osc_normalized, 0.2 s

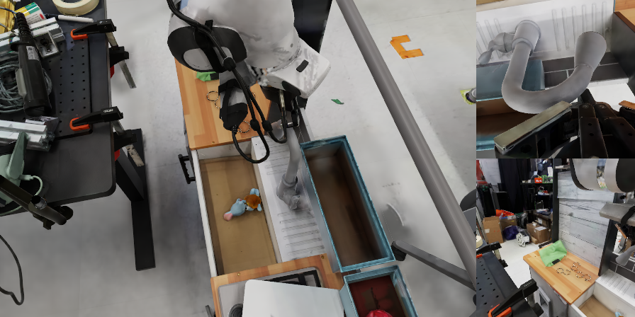R 721 -196 357, 29 -3 -96, 10 100 0, 0. Camera 549 -570 959, 7 45 -89, 99 -16 0

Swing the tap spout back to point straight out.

[-0.145, -0.023, -0.002, 0.000, 0.000, 0.000, 0.99]
